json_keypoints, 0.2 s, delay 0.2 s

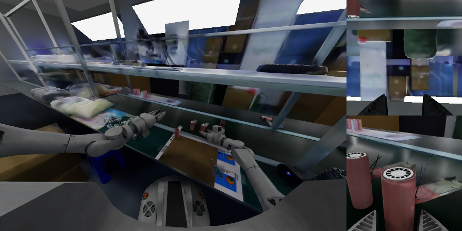R 457 -268 24, 90 29 -34, 31 -95 0, 51. L 376 95 258, 85 -53 -4, 53 85 0, 44. Base. Camera -237 22 584, 87 -2 -50, -1 -100 1
{"right": {"points": [349.7, -302.6, 64.6, 446.2, -234.0, 24.2, 468.1, -301.4, 24.4]}, "left": {"points": [274.5, 158.3, 263.1, 393.3, 122.0, 258.3, 359.1, 67.4, 258.3]}, "base": [0.0, 0.0, 0.000]}

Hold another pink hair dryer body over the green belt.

{"right": {"points": [311.4, -315.4, 79.2, 407.9, -246.6, 39.0, 430.0, -314.6, 39.1]}, "left": {"points": [274.5, 158.4, 263.3, 393.7, 122.6, 258.4, 358.6, 66.7, 258.4]}, "base": [-0.1, 0.2, 0.000]}
